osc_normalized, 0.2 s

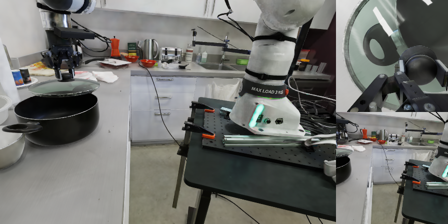R 703 26 164, -3 6 -100, 23 97 5, 46. Camera 175 568 359, 18 -88 -44, -97 -23 7

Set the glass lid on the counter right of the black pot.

[0.002, 0.001, 0.065, -0.029, -0.011, -0.002, 0.86]
